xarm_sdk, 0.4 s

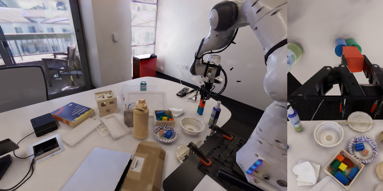R 422 -427 114, 0 2 -100, 83 -56 -1, 29. Camera 38 530 647, 65 -59 -48, -66 -75 2
arm.set_servo_cartesian([422.1, -426.6, 113.7, -179.5, -1.2, 56.0])
arm.set_gripper_position(286)

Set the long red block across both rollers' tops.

arm.set_servo_cartesian([422.9, -425.4, 115.2, -179.5, -1.1, 56.0])
arm.set_gripper_position(504)
